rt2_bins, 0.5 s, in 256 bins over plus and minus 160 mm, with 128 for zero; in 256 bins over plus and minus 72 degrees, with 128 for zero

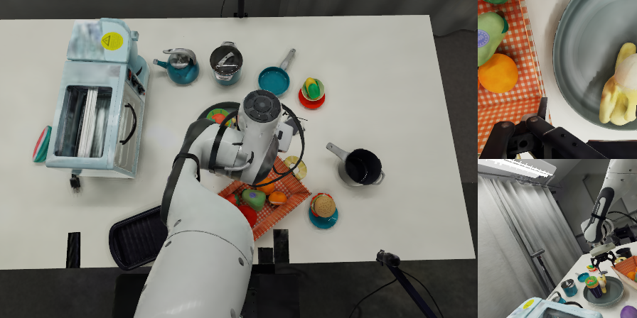R 590 -142 123, 3 1 -100, 88 47 3, 88. Camera 387 -101 920, 20 -1 -98, 0 -100 1

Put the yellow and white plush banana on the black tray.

0 163 125 126 128 128 112 0
